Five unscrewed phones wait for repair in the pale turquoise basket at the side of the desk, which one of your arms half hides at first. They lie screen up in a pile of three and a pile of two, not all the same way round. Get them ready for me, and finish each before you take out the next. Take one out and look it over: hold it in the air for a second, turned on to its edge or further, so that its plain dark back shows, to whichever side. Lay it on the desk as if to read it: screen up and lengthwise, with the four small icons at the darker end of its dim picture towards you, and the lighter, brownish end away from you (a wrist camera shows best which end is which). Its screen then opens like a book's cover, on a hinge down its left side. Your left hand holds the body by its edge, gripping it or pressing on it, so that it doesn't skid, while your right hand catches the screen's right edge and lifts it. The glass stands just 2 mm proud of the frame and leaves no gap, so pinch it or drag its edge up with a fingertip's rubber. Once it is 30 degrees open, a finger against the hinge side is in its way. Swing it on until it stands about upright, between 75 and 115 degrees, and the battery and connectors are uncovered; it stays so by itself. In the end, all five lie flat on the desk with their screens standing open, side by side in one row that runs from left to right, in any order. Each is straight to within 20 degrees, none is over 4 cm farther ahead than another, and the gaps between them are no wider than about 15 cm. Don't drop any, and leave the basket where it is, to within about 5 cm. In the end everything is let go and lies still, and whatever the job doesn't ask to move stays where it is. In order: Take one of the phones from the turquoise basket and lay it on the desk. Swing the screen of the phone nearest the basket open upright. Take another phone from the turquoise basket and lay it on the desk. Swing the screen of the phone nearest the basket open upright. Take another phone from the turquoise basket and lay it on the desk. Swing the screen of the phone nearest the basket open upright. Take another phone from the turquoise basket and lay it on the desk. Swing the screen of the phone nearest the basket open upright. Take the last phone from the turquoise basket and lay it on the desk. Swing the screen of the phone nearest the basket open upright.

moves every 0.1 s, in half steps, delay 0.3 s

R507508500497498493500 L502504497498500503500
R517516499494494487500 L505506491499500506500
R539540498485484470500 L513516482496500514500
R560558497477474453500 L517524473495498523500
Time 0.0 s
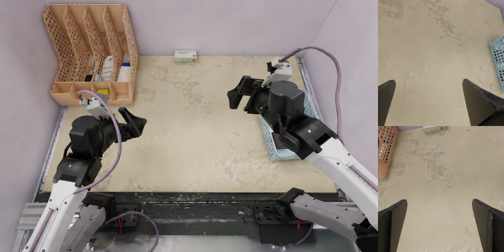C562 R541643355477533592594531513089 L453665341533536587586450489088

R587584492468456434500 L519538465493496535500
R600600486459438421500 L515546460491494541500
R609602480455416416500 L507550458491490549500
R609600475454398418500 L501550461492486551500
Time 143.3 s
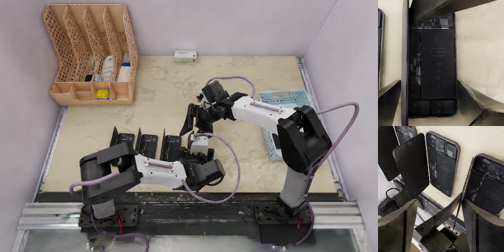C562 R496696344435576503575565495060 L505713327506560580600500492072

R481506516 L473568448464514520500
R483506516 L473568448464514520500
R483508516 L473568448464514520500
R483508516 L473568448464514520500
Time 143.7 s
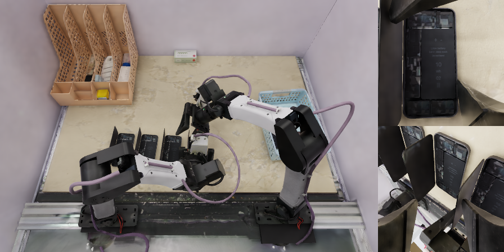C562 R494696344434575502575566494060 L505713327506560580600500492072

R483508516 L473568448464514520500
R483508516 L473568448464514520500
R483508516 L473568448464514520500
R483506516 L473568448464514520500
R484506514 L473568448464514520500
R491502511 L473568448464514520500
R492500509 L473568448464514520500
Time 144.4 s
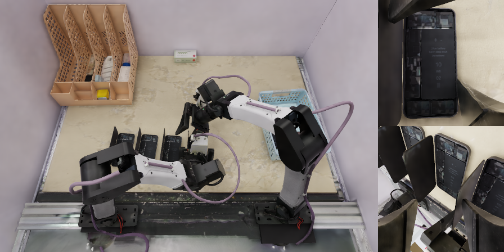C562 R493696345434575502575566493060 L505713327506560580600500492072

R492500509 L473568448464514520500
R504498509 L488528474482508510500
R517494510 L501488498500500500500
R553478509 L501490498
R588462509 L499494495
R645446504502502497500 L500492496497502501517
R692434493496506491500 L502488497499502502517
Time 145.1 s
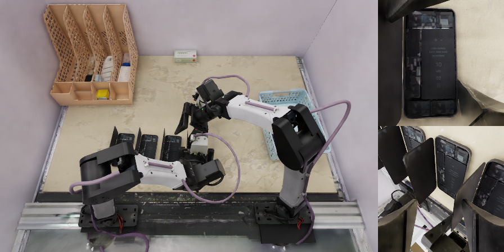C562 R493697345434575502575566493060 L505713327506560580600500493072

R724430475483514478500 L508480502502500497514
R737440457470520465500 L512470507506498494500
R740464440453538450515 L514452508507498493500
R741476439445552436515 L517434510508498491500
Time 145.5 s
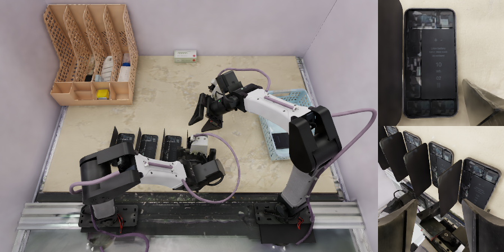C562 R514687353434574512574567490060 L505713327506560580600500493087

R744486434444570426523 L514404508505500491500
R749490430445580417512 L510376504502500492500
R746492427453590415511 L492360498499502497500
R743490428462598413500 L472358492495502504500
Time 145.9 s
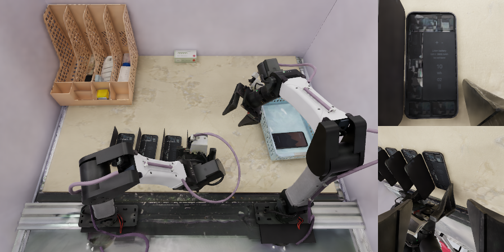C562 R548682355454588513579547461078 L506709327505558581600499494087

R717486429473602413500 L456378487491504511500
R693482433484604411500 L451396484489506514500
R650488439496598415500 L444432484489506514500
R619498439502592419500 L437460488488506512500
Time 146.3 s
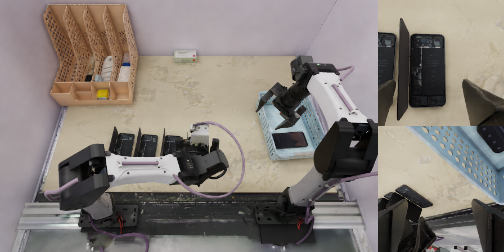C562 R581683353494599512562513422088 L506689328508557582600495494087

R584532439503576434500 L427480493488506509500
R558558447504562444500 L419492495489506507500
R540574457502542459500 L414500495489508507500
R536578464501528468500 L417500494490510505500
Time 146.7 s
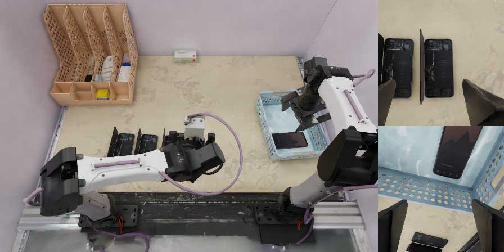C562 R597683350531595509525501403088 L499680327507558581600498493087

R535560470500518477500 L425498496491510504500
R532548470496512479500 L432498496491510499500
R528528470493506484500 L454498495492510498500
R525516466489504484500 L471500494492512498500
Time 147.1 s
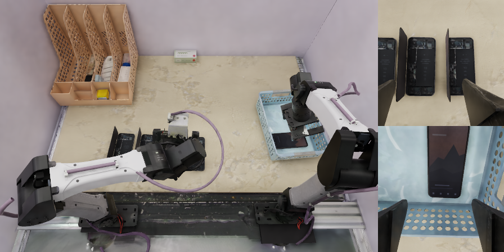C562 R599695348542590507510503401088 L485680328505560580600502493087

R523512458485504486500 L491498495494510499500
R522512452482504487500 L503500495494510499500
R521512450480504487500 L508500495495508497500
R521512447480502487500 L508498495496506495500
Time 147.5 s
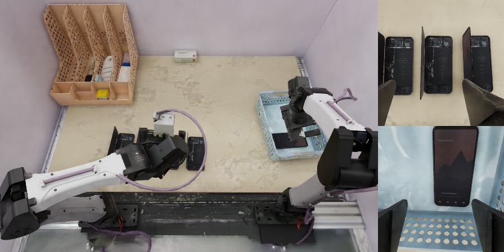C562 R599697350544589511508508401088 L478680328505561579600502491087

R519510450480502487500 L507498497496506495500
R516506458484502492500 L507498497494506494500
R509500473489502495500 L505498496496504495500
R505498484494500499500 L504498498
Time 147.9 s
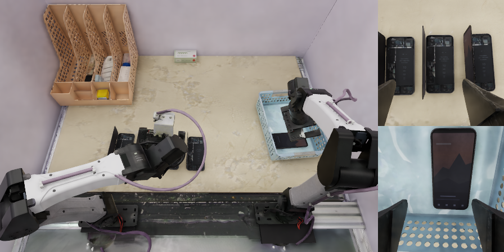C562 R601699348547588508508505400088 L478680328506561579599503490087

R501498494 L504498498
hold
hold
hold
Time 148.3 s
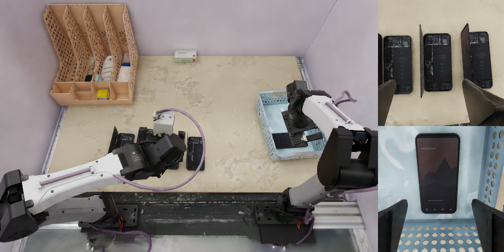C562 R602699344549587503507499400088 L478680327509563578599501488087

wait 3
R500506507
R502516513504498500500
R502536513
R502550515
R503546518
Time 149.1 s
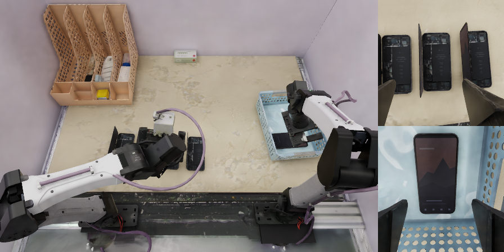C562 R602699344549587503508499400088 L478680327509563577599501488087

R505546519
R503542518
R502540515
R502536513
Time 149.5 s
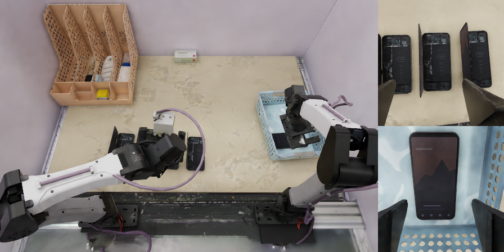C562 R602705344549587503508499400088 L478680327509563577599501488087

R503532514
R502524513
R503524511
R502524508500502500500
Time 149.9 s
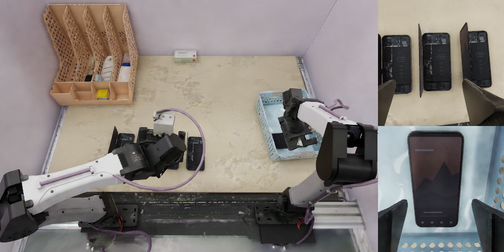C562 R602709344549587504508500400088 L478680327509563577599501488087

R501528505
R500526504
R501520505
R500514507
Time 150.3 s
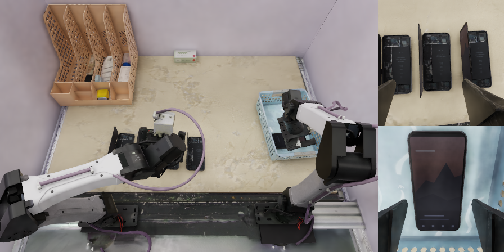C562 R602711345549587504508500400088 L478680327509563577599501488087

R502512508
R500512507
R501512505
R501510505
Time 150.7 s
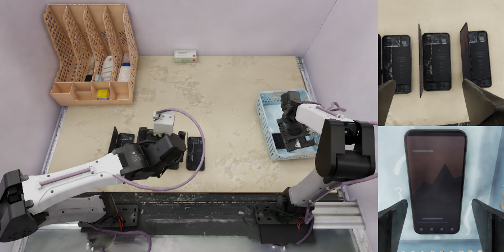C562 R602712344549587504508500400088 L478680327509563577599501488087

R501506503
R501502503
R501502503
R501502503500500500460
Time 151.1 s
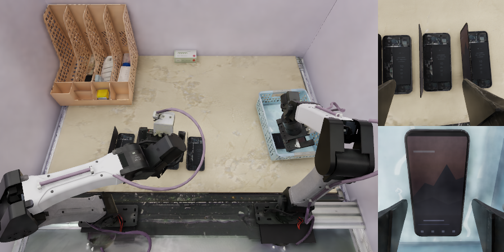C562 R602713345549587504508499400088 L478680327509563577599501488087

R501502503500500500460
R501502503499500502460
R500502500499500502460
R500502500499500502460
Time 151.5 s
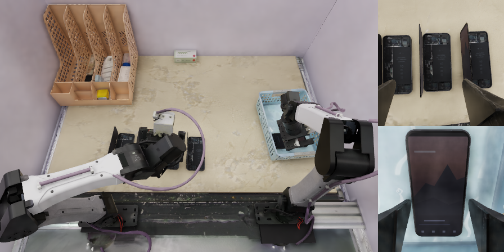C562 R602713345550587504508500400070 L478680327509563578599501488087

R500502500499500502460
R500492500
R500480500
R499450483492500502490
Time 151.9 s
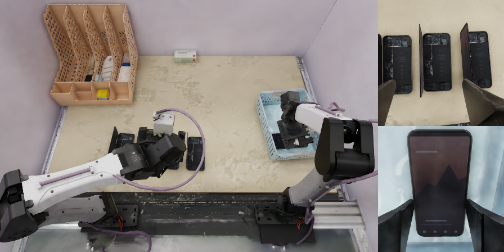C562 R602713345550587504508500400070 L478680327509563578599501488087

R497420470485500502490
R497386475487500502490
R498362485
R494350494502498504490
R490348496506498506490
R474354508517492518490
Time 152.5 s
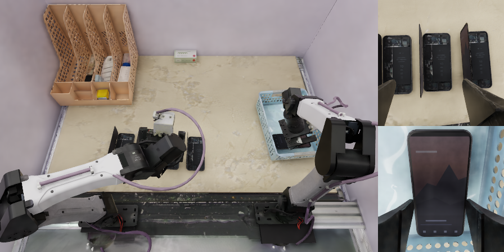C562 R602704343549587497508493401070 L478680327509563578599501488087

R458358519527484528490
R431356540551472547490
R410350560571464560490
R390342576596454570490
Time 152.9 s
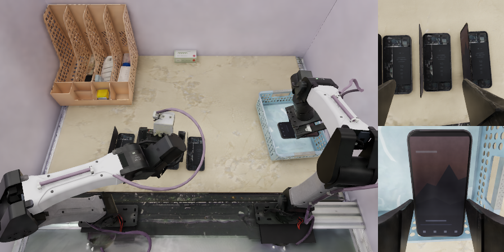C562 R601686347545589504509499400070 L478680327509563578599501488087

R378332592617448574490
R375328602634444572490
R374332599643442569490
R377340591652442562490
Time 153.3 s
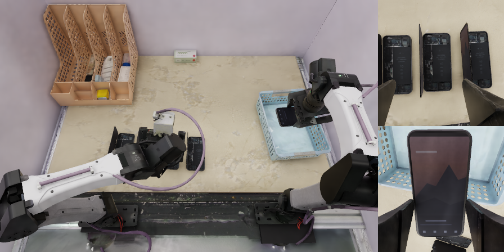C562 R590669354517591537516535408070 L478680327509563578599501488087

R378334585664446558490
R379340564668450555490
R374342545676452558490
R371376531663456555490
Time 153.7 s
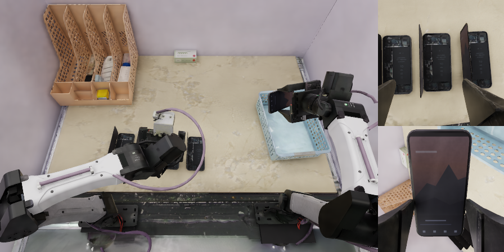C562 R577662363485563576512578438070 L478680327509563578599501488087

R362406519654456554490
R365454514624458550490
R372498506597462545490
R387490490585464538490
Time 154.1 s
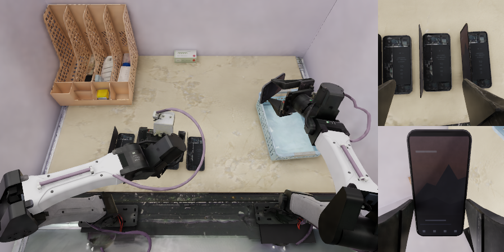C562 R571659372474532591503595468070 L478680327509563578599501488087

R401468475577468531490
R419442467571472525490
R439414465567478517490
R458394469561482511490
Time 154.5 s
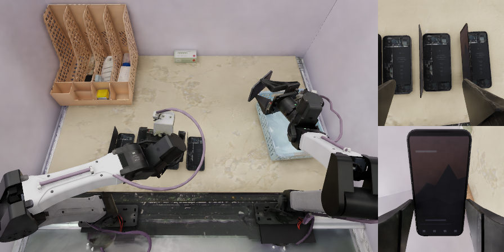C562 R564668378467518593494598479070 L478680327509563578599501488087

R473380479557488507490
R478388482549488504490
R478410482538488502490
R478424482532488501490
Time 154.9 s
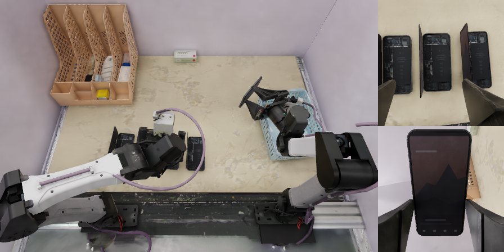C562 R558670376461502592486599492070 L478680327509563578599501488087

R480434483529490499490
R485440486526492500490
R492450490522496499490
R499460495516498500490
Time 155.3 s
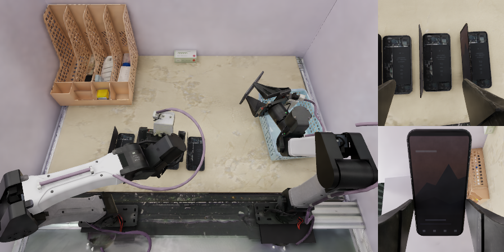C562 R557666375460495591485599498070 L478680327509563578599501488087

R501474498510500499490
R502488501
R504498505
R503502507
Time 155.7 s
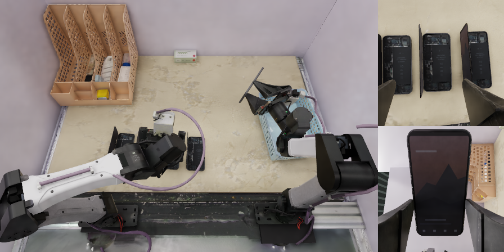C562 R555659373456486589485599508070 L478680327509563578599501488087

R503504507
R504504505
R502508504
R502510501
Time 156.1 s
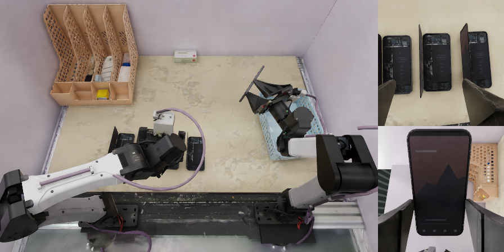C562 R555658373456485589485598509070 L478680327509563578599501488087

R502508501
R502508501
R502508501
R502506501
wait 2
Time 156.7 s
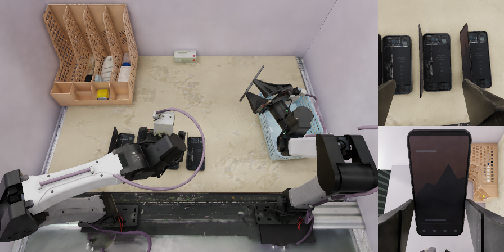C562 R555659374456486589485599508070 L478680327509563578599501488087

hold
R497500493497502493490
R494500487495504485490
R484498469489506465490
R477498453482508445490
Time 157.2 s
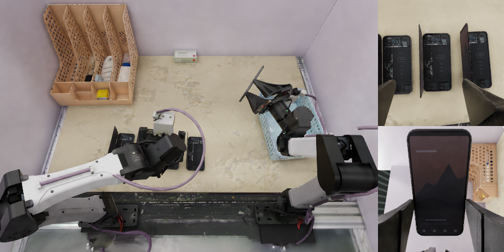C562 R555659374456487589485599507070 L478680327509563578599501488087

R464518436468510417490
R460544427458510397490
R460594424443508378490
R464646417429508363490
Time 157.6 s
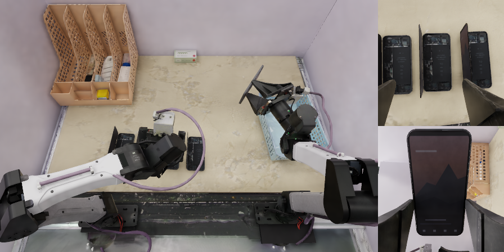C562 R551651366455494589504600508070 L478680327509563578599501488087

R467692407421502353490
R479710396421494346490
R495710396424486348490
R510704403430482354490
